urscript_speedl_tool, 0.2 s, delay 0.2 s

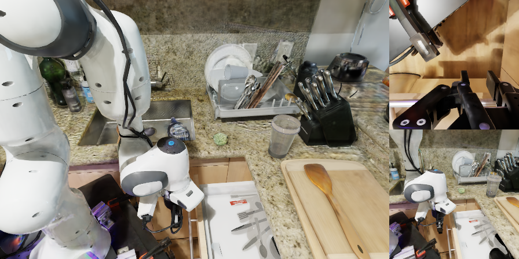R -57 698 403, 0 100 -1, -6 1 100, 29. Camera 779, 0 61 80, 100 0 0

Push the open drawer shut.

speedl(in_tool([-0.028, -0.002, -0.003, 0.00, 0.00, 0.00]), a=5)
rq_move(170)
